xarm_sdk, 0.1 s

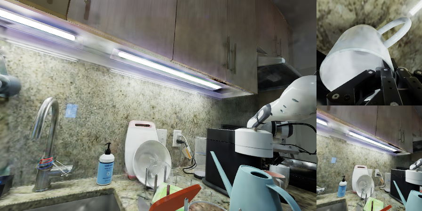R 520 -572 85, 9 -23 -97, 92 39 0, 6. Camera 492 490 292, 67 -73 14, -74 -66 9
arm.set_servo_cartesian([520.1, -572.4, 84.7, -179.7, 14.5, 112.8])
arm.set_gripper_position(62)

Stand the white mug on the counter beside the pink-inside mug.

arm.set_servo_cartesian([520.7, -571.8, 86.1, -180.0, 14.4, 112.7])
arm.set_gripper_position(4)
